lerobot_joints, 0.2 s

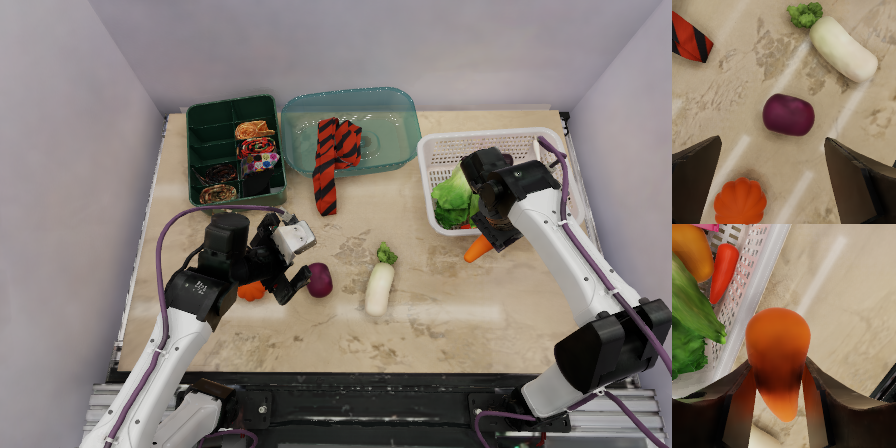R joints 18 104 95 -80 30 77, 333 -257 163, 14 -47 -87, -87 -47 11, 36. L joints -16 67 54 -33 31 29, 271 148 185, 42 -66 -63, -85 -53 0, 85. Camera 46 52 921, 38 2 -92, 1 -100 -2
{"right_j1.pos": 17.7, "right_j2.pos": 104.2, "right_j3.pos": 95.3, "right_j4.pos": -80.5, "right_j5.pos": 30.1, "right_j6.pos": 77.4, "right_grip.pos": 42, "left_j1.pos": -16.5, "left_j2.pos": 66.6, "left_j3.pos": 53.7, "left_j4.pos": -33.2, "left_j5.pos": 30.6, "left_j6.pos": 28.7, "left_grip.pos": 99}

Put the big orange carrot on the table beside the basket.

{"right_j1.pos": 22.9, "right_j2.pos": 100.8, "right_j3.pos": 88.3, "right_j4.pos": -77.0, "right_j5.pos": 29.8, "right_j6.pos": 81.1, "right_grip.pos": 0, "left_j1.pos": -16.5, "left_j2.pos": 66.6, "left_j3.pos": 53.7, "left_j4.pos": -33.2, "left_j5.pos": 30.6, "left_j6.pos": 28.7, "left_grip.pos": 100}
